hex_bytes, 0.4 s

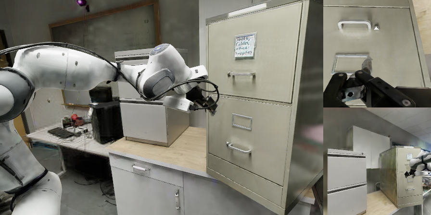R 174 218 754, 53 74 42, -60 -2 80, 88. Camera 602, -1 24 97, 100 6 0

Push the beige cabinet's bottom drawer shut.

done
